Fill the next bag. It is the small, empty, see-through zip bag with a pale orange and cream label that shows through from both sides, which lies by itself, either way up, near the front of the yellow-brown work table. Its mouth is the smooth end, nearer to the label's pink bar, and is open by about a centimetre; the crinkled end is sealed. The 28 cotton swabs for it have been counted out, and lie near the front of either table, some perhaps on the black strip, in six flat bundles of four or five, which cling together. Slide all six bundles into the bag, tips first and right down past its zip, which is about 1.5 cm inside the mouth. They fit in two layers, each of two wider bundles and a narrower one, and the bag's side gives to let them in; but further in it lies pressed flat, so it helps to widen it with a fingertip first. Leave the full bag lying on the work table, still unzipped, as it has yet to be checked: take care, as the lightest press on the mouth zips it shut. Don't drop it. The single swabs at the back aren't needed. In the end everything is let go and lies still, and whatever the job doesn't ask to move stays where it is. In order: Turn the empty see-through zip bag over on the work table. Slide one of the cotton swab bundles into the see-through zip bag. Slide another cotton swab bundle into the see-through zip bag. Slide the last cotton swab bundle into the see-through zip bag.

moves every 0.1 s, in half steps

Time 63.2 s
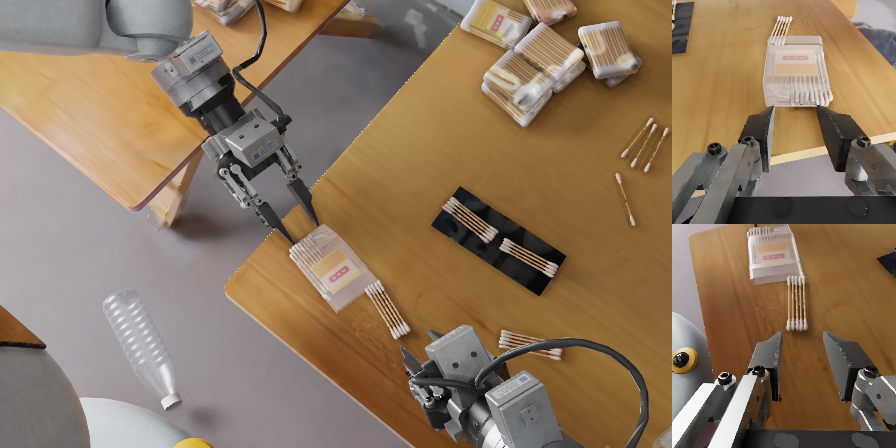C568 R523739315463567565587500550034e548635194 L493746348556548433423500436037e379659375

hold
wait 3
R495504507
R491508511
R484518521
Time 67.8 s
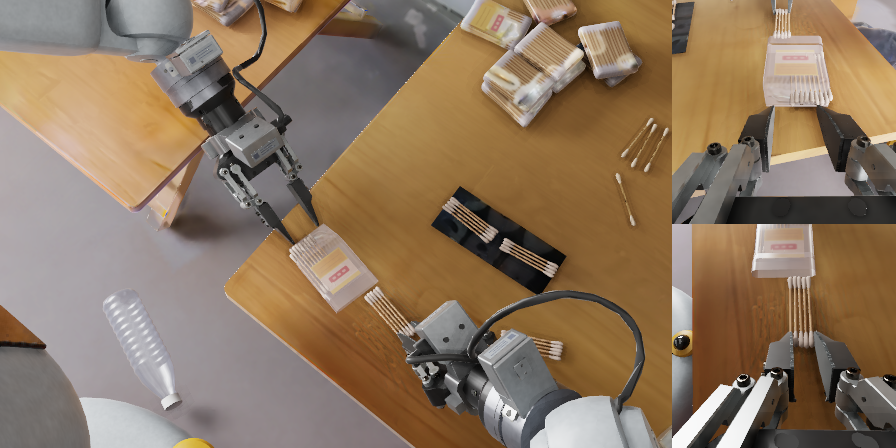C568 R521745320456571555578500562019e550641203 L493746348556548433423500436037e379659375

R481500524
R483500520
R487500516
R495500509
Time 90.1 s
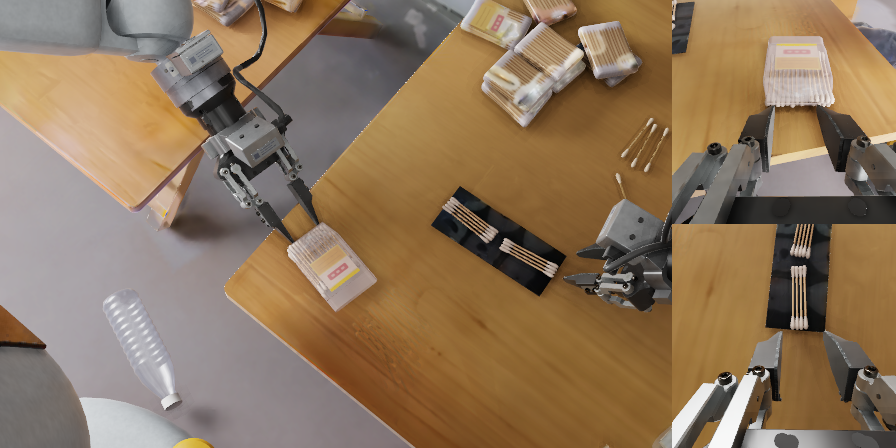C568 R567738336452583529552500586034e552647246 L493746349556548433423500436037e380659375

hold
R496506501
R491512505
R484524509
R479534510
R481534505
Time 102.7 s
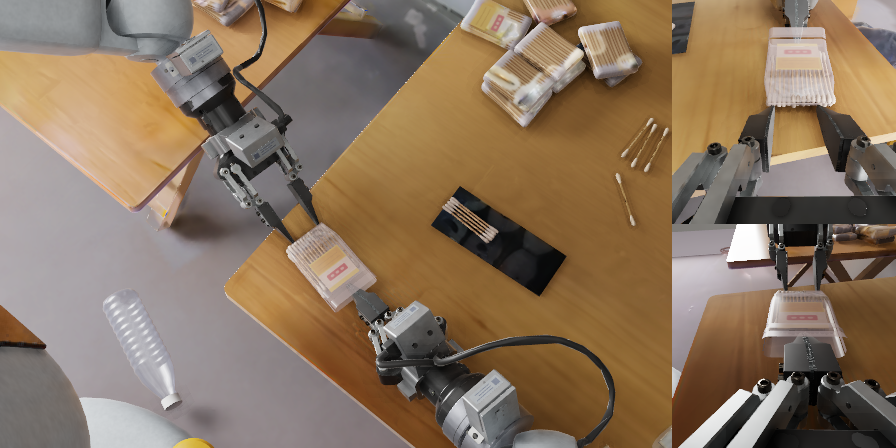C568 R506744332439528574577500563001e534668207 L493746349556548433423500436037e380659375

R551482458496500498533
R554468468493500495533
R578468503487494488523e520476502
R595474530483490483507e525490539
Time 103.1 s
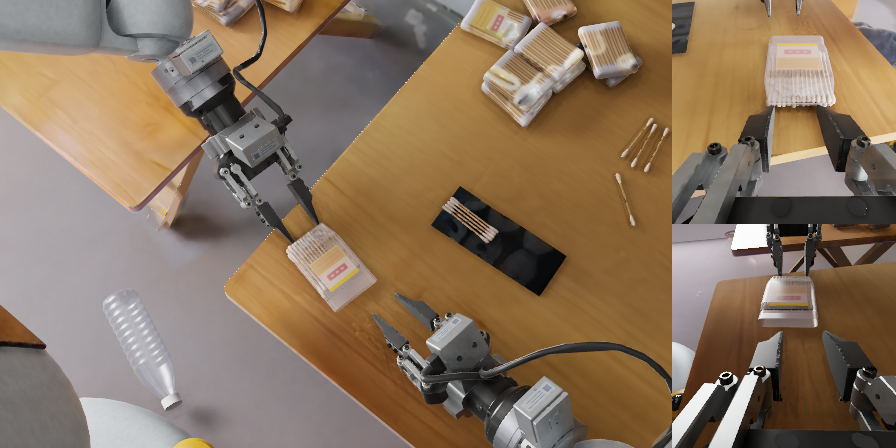C568 R518740327438538569575501566033e538663206 L493746349556548433423500436037e380659375

R620478561481490477500
R628494565475488474500
R625498568478488474500
R620502561477488475500
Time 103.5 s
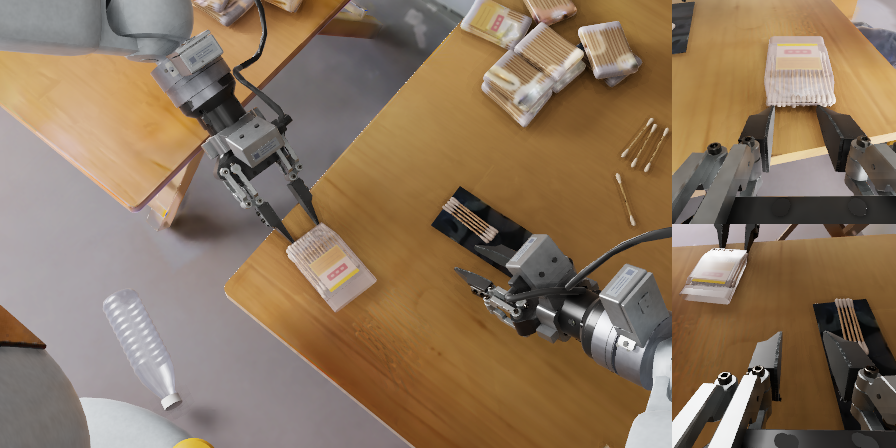C568 R541739340440559554567500574034e545661225 L493746349556548433423500436037e380659375

R591504543482492481500
R565500531490498488500
R535508504494500492500
R516504500
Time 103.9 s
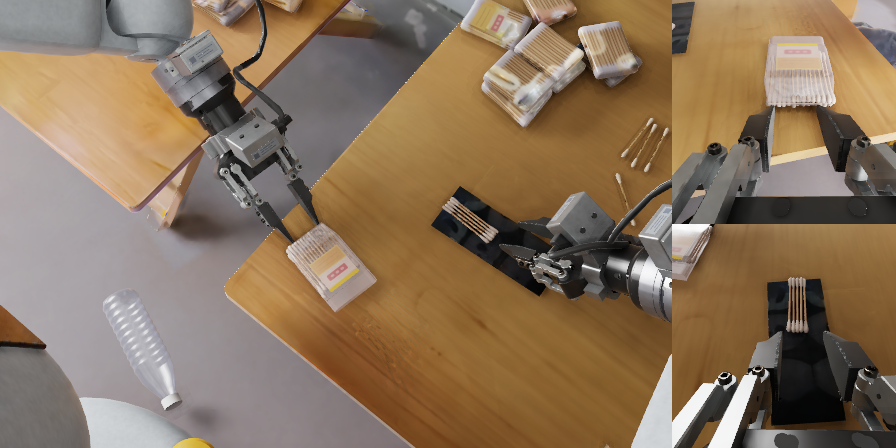C568 R551739345444567549565500576034e547658238 L493746349556548433423500436037e380659375

R505502496
R503502497
R504502499
R506502498
R505500496
R502500499
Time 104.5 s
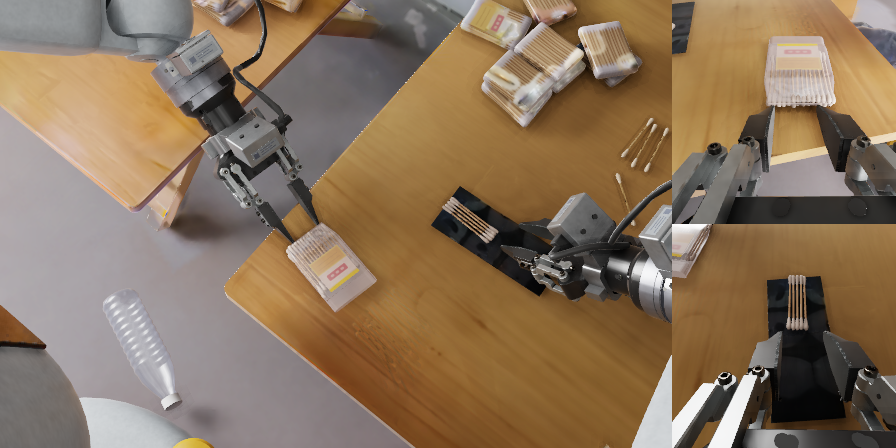C568 R552739345444567549565500576034e547658238 L493746349556548433423500436037e380659375

hold
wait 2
R495504504
R490508506
R478516514498502501500
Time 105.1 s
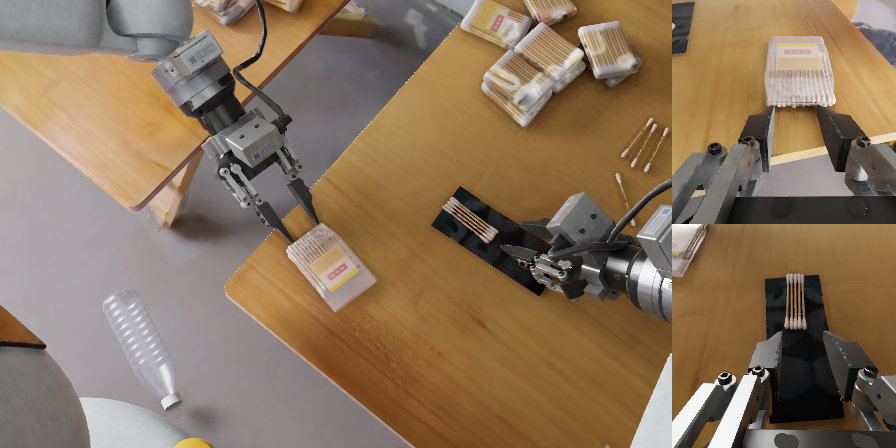C568 R551740346445567549566500575034e547658239 L493746349556548433423500436037e380659375

R467524520
R466526518
R475524513
R487518506
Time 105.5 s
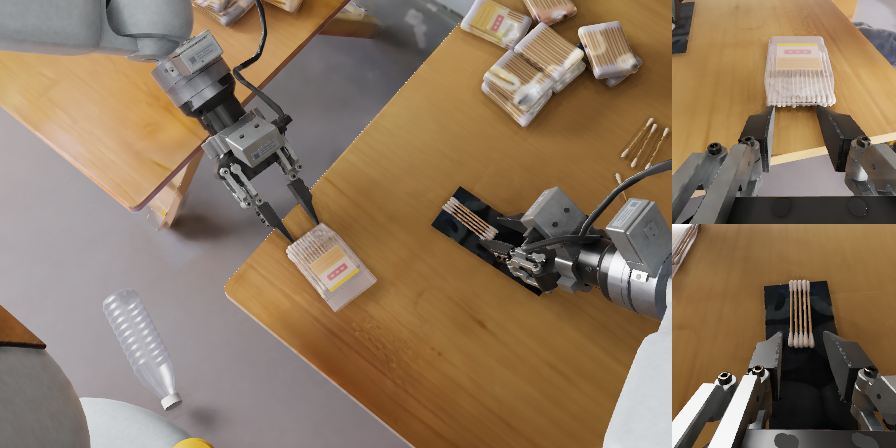C568 R546745349444567549566500575034e545660241 L493746349556548433423500436037e380659375

R493514504
R497508503500502500475
R496504501501502502475
R496500498501500502483
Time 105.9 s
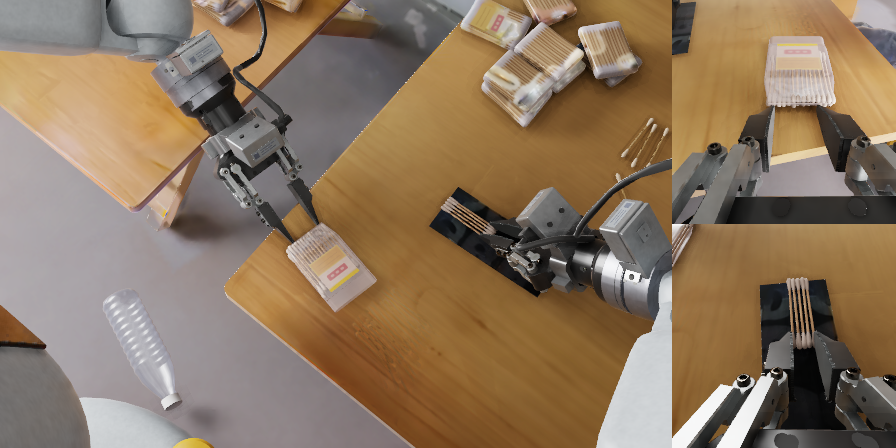C568 R545746350445567550567500574019e545661241 L493746349556548433423500436037e380659375

R497502497500500500492e504494499
R500502497500500500492
R500502497500498500491
hold
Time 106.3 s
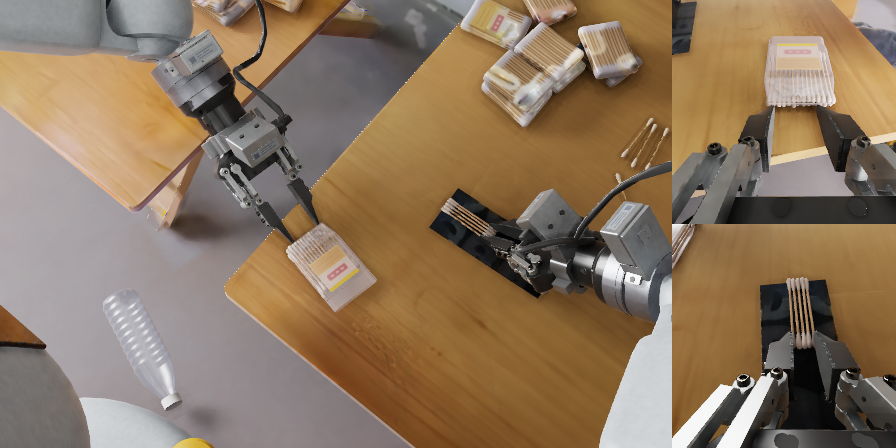C568 R546746350445567550566500575019e545660241 L493746349556548433423500436037e380659375

hold
hold
hold
R498490501
R500482500
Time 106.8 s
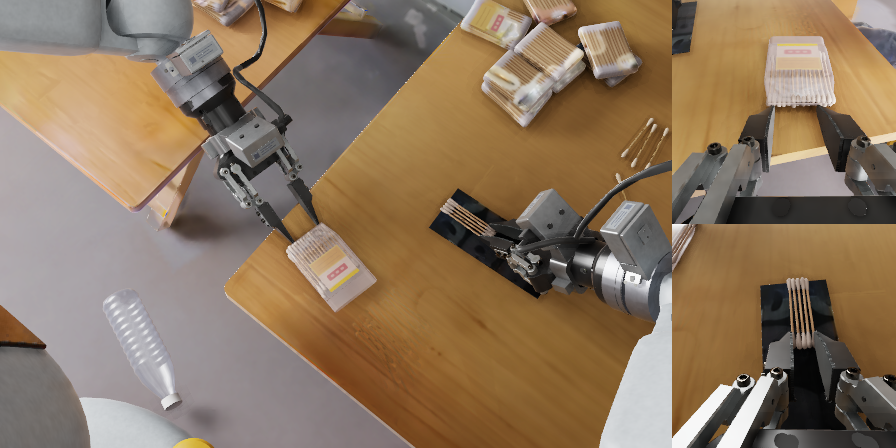C568 R545745349444567549566500575019e546660239 L493746349556548433423500436037e380659375

R490468485500502500490
R483458470499504498490
R460468437500508497490
R441478417502510499490
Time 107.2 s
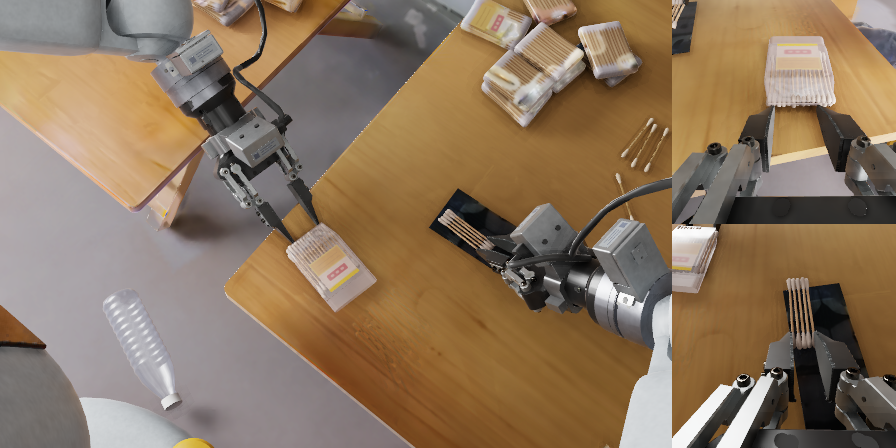C568 R542740340449569552571500570019e547656224 L493746349556548433423500436037e380659375

R426490393499508498490
R422490395499510498490
R426494406499508498490
R430500420497506500490e479466416
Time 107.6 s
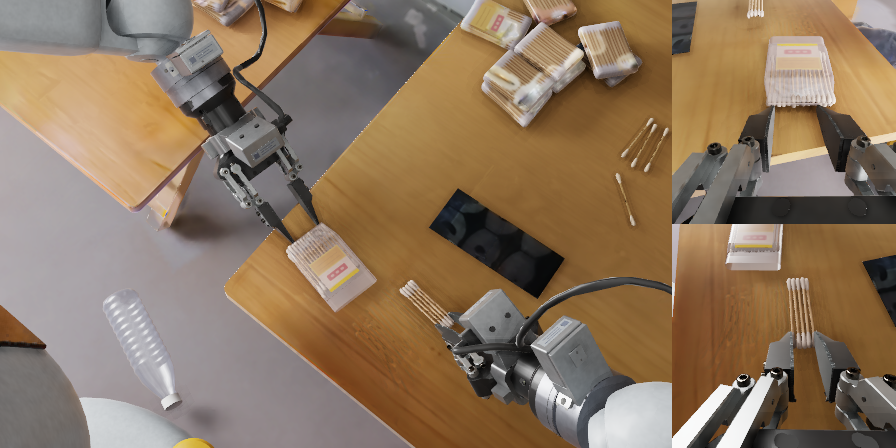C568 R530741319455571554577500564019e545649201 L493746349556548433423500436037e380659375

R447508461e481492456
R461516491500502500490
R479512510
R485508510
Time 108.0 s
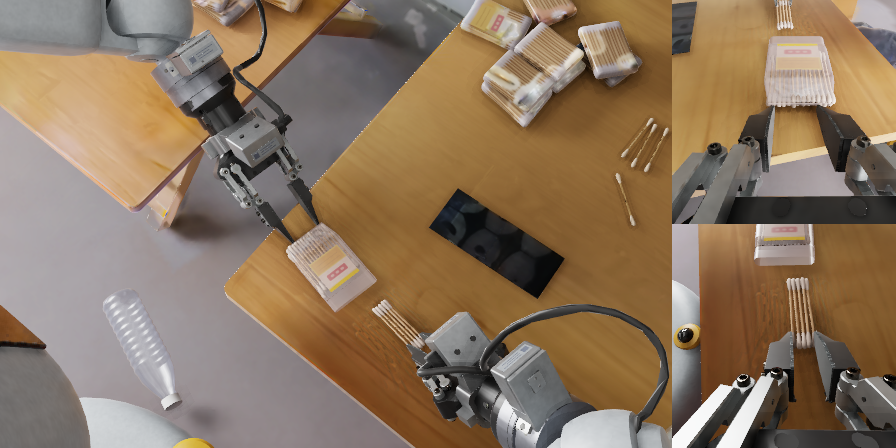C568 R523744317456571555578500563019e543649196 L493746349556548433423500436037e380659375

R494504508
hold
hold
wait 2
R495498507501502502506
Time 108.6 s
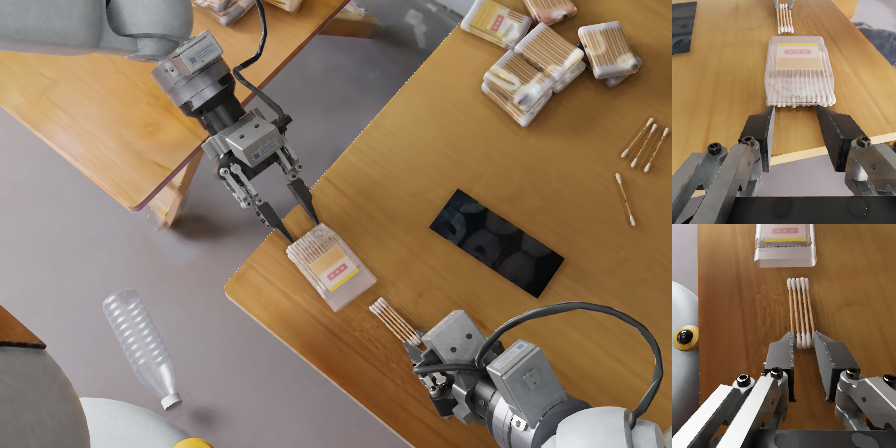C568 R523744317456571555578500563019e543650197 L493746349556548433423500436037e380659375

R492498509501506502500
R484498516500508500500
R478494521500508500500
R477492525
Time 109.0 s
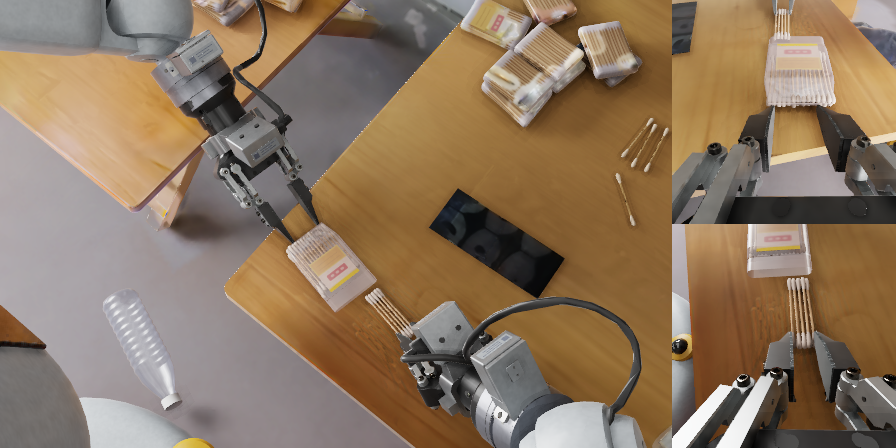C568 R520745320459571557581500558019e542651197 L493746349556548433423500436037e380659375

R478494524
R485494520
R489494515
R494496508
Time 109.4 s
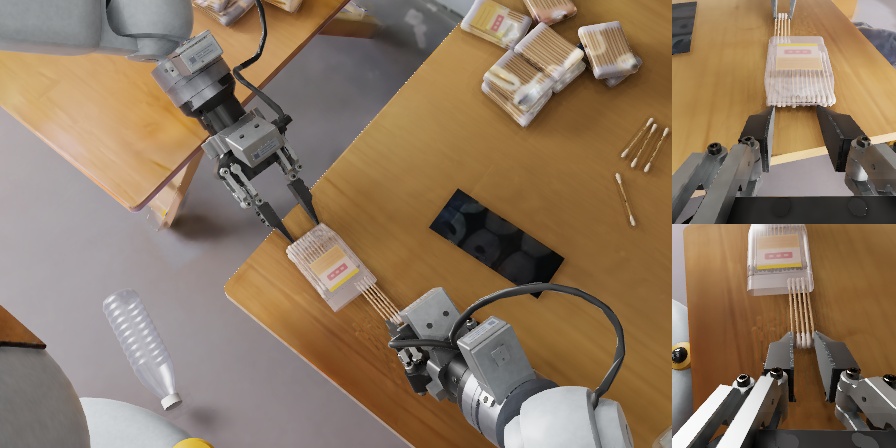C568 R518744323459571557581500558019e542653199 L493746349556548433423500436037e380659375

R495496504
hold
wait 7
R500500503
R500500506
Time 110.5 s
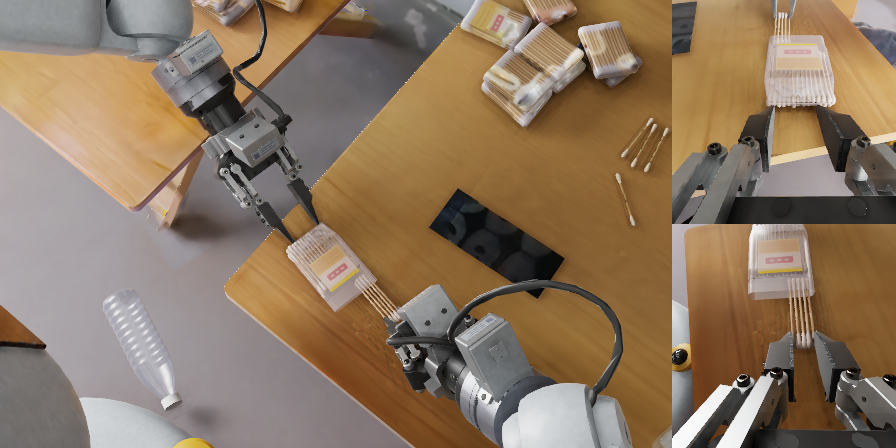C568 R517744324459571557581500558019e542653199 L493746349556548433423500436037e380659375

R496498508
R495498509
R495498509
R495498509
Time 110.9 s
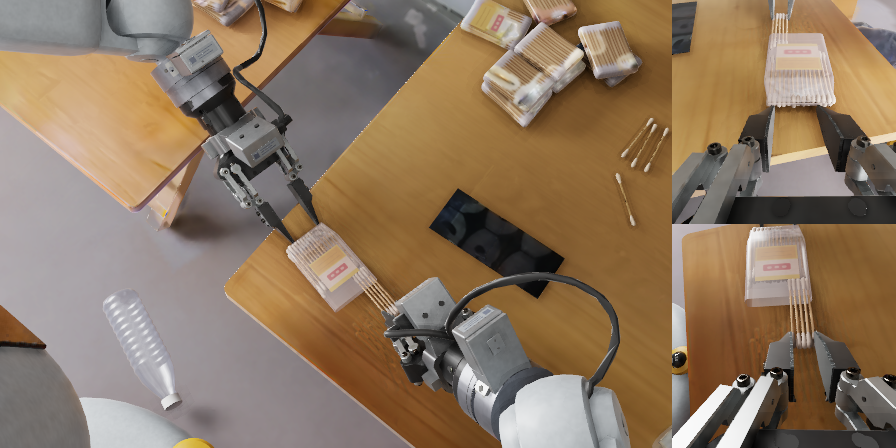C568 R517743326459571557581500558019e542654200 L493746349556548433423500436037e380659375

R495500509
R492500509
R489502512
R487502516
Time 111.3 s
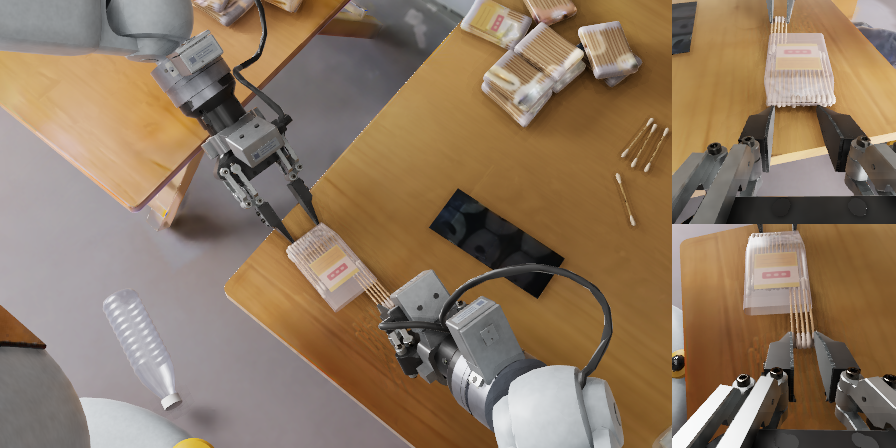C568 R515743328459571557581500558019e542655201 L493746349556548433423500436037e380659375

R482502523504500502500
R481504524
R481506518
R484504516501500502500
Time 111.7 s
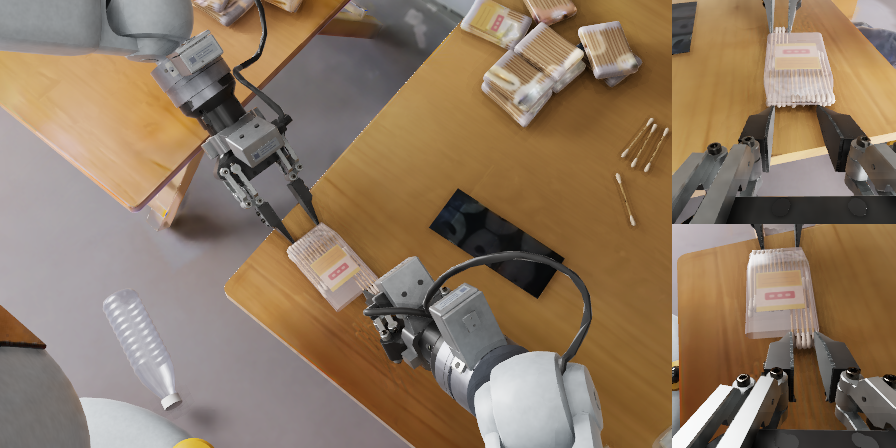C568 R512744332458570559581500558019e541658204 L493746349556548433423500436036e380659375

R493502511501500502514
R498502504501500502509
R500502500500500500505
hold
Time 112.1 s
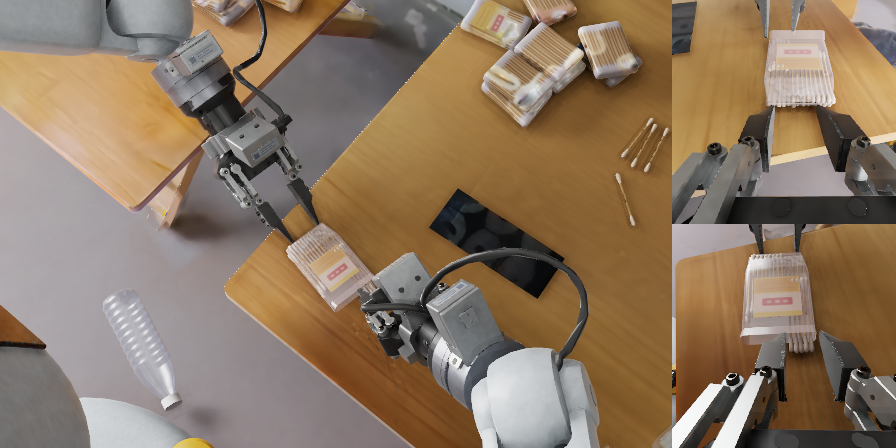C568 R511744333458569559581500558028e541659204 L493746349556548433423500436036e380659375

hold
hold
R503502495511498509500
R506504492521496516500
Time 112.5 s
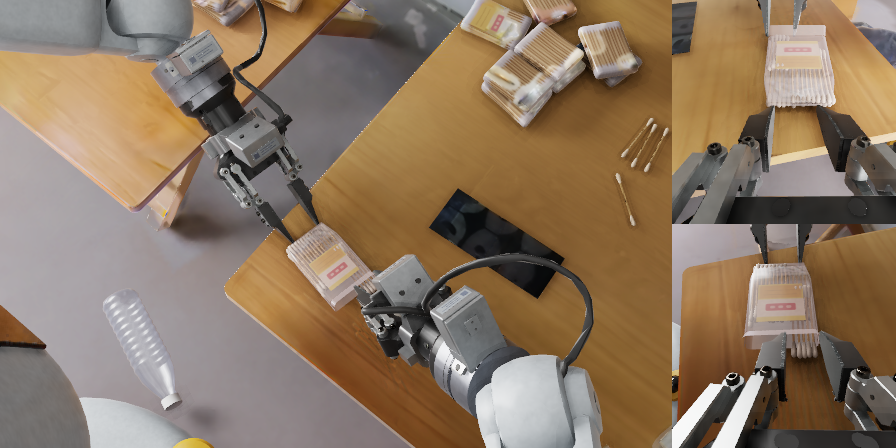C568 R510743333454563562580499560028e540660204 L493746349556548433423500436036e380659375

R520514478532496525500
R526514475541496533500
R532526473533498530478e461554512
R529526478524500522478e461554522
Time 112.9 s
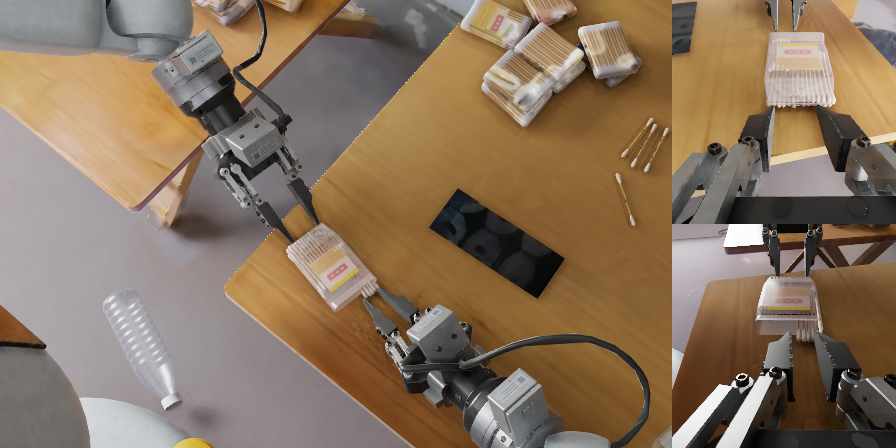C568 R512744329440533572577500564013e535666204 L493746349556548433423500436036e380659375

R524514491512502511487
R518512493
R508500501
R503498503
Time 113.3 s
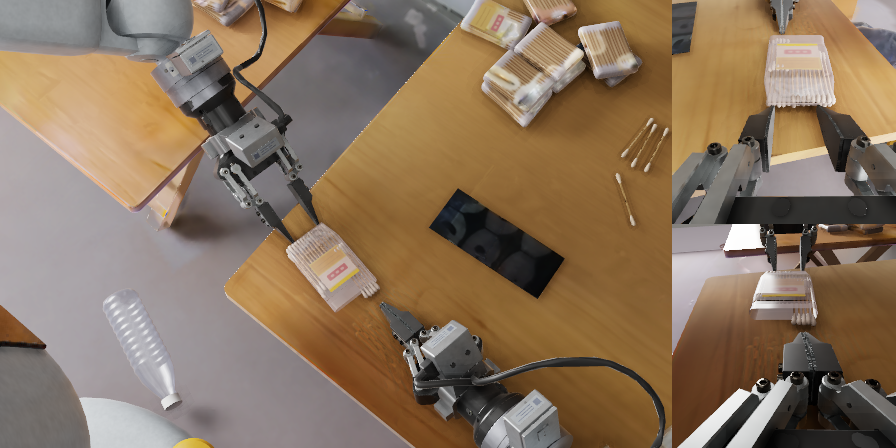C568 R514746328439530574577500563002e533669206 L493746349556548433423500436036e380659375

R503496503
R503496500
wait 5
R498500501
R495502507
R489502512500502500500
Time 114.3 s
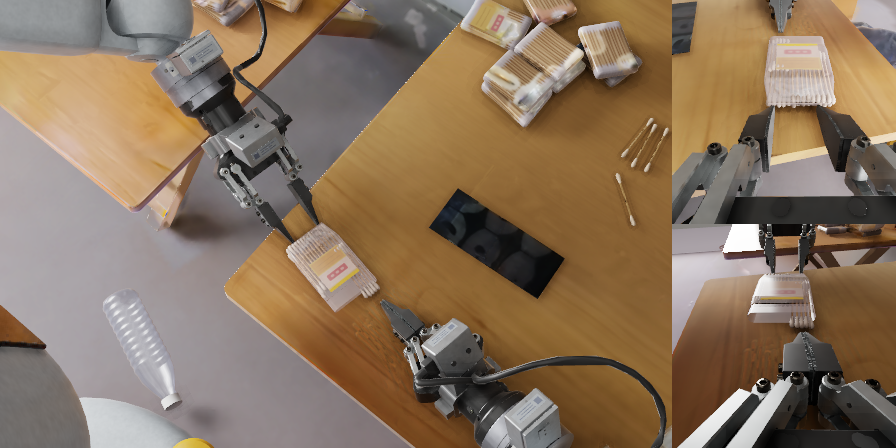C568 R515745329440529574578500563002e532670206 L493746349556548433423500436036e380659375

R484504519
R479502518
R478502521
R483500517e487514503
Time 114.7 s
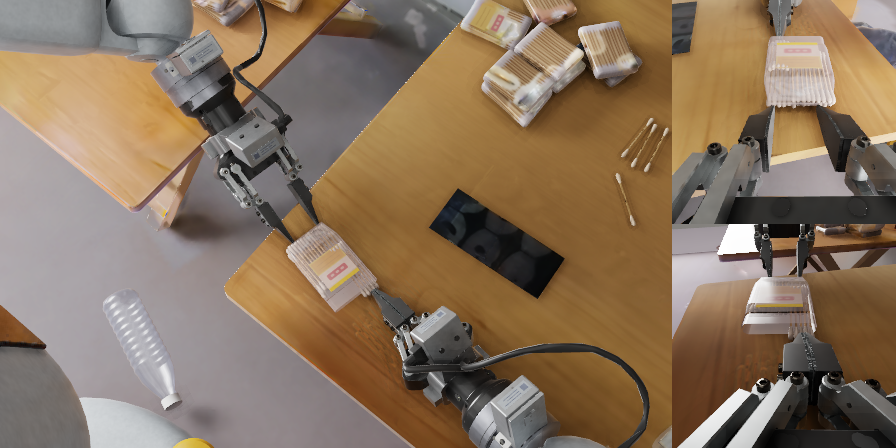C568 R512746332440530575578500562002e532671207 L493746349556548433423500436036e380659375

R486500512e486514502
R496500501
R504502492
R507502489
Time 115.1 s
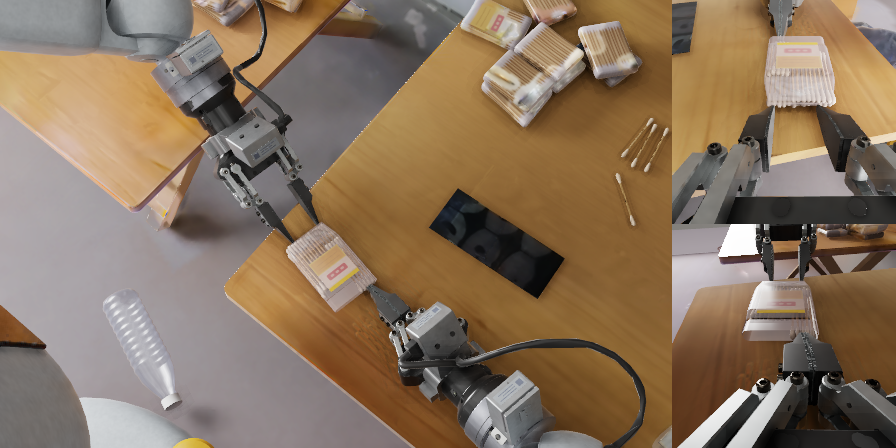C568 R511745333440529574578500563002e530672207 L493746349556548433423500436036e380659375

R508502488
R505502493
R502502496
hold
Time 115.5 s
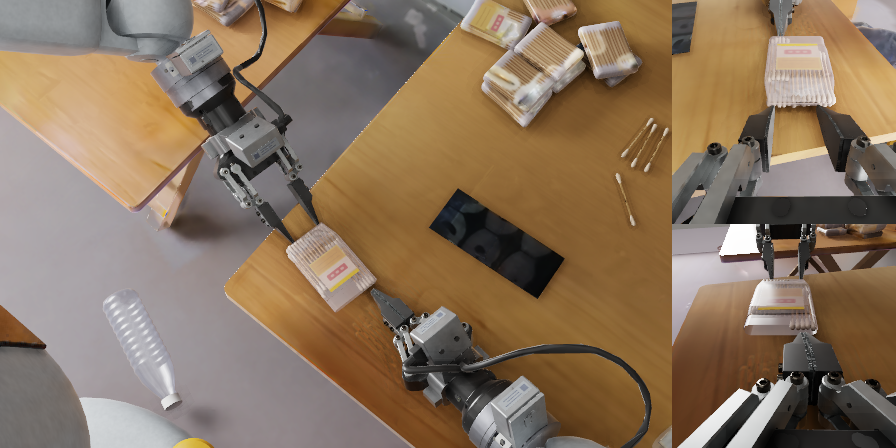C568 R512745332440529575578500563002e530672207 L493746349556548433423500436036e380659375

hold
R497502503
R494502508
R487502516
R479502525
R475498526
R477498525
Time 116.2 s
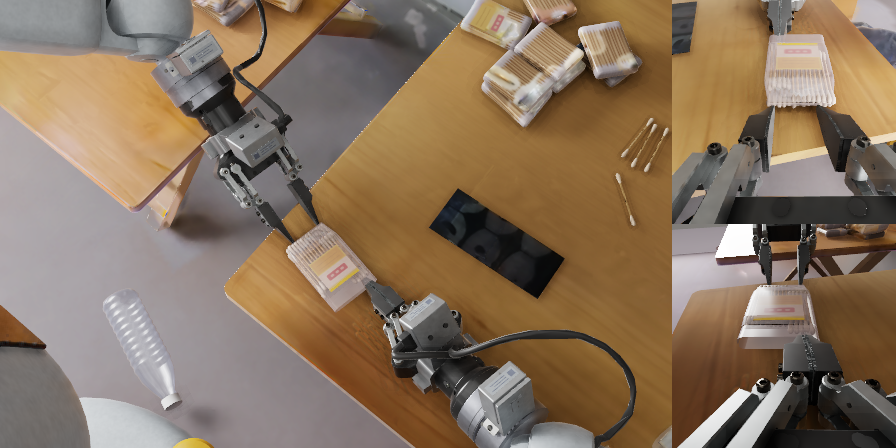C568 R509745336440529575578500562002e530673208 L493746349556548433423500436036e380659375

R481498518
R484500516
R491500508
R494500505
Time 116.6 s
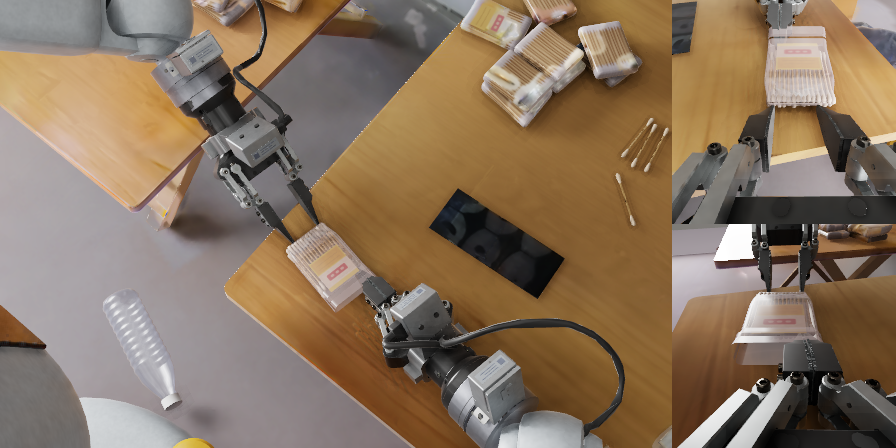C568 R507745338440529575578500563002e529674210 L493746349556548433423500436036e380659375

R497502503
hold
hold
R497502503
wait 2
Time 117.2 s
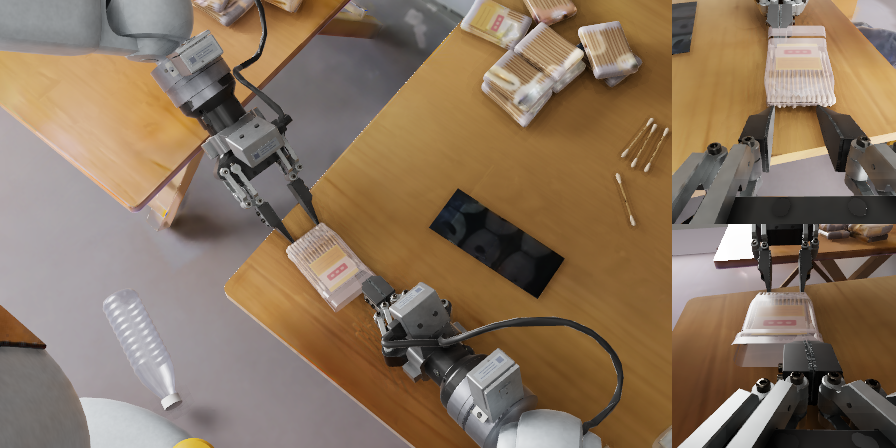C568 R507745338440529575578500563002e529674209 L493746349556548433423500436036e380659375

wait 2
R505500493
R510498487
R522496471
R533494459
R541480452500500500532 L492492506
